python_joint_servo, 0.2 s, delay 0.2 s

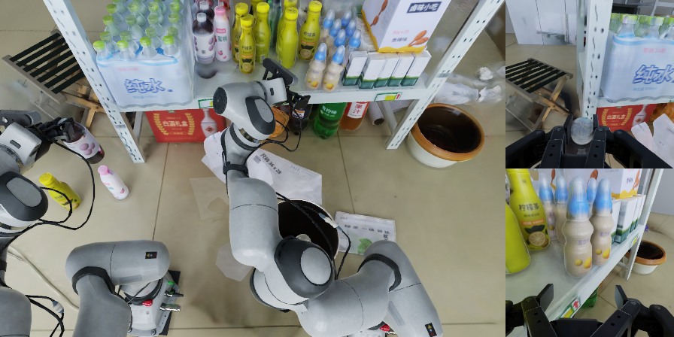R joints -69 -67 84 -105 8 125 69, 596 -90 413, 62 -66 -42, -72 -70 2, 86. L joints 9 -78 37 -165 1 148 35, 332 575 478, 90 -3 -43, 0 -100 7, 32. Camera -173 11 1138, 52 3 -85, 9 -100 2
right.servo_j([-1.212, -1.162, 1.460, -1.825, 0.134, 2.181, 1.204])
right.gripper.move(0.086)
left.servo_j([0.155, -1.356, 0.646, -2.877, 0.023, 2.584, 0.605])
left.gripper.move(0.032)

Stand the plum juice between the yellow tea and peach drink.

right.servo_j([-1.286, -1.201, 1.463, -1.733, 0.126, 2.149, 1.231])
left.servo_j([0.115, -1.172, 0.954, -2.831, 0.116, 2.741, 0.866])
left.gripper.move(0.000)
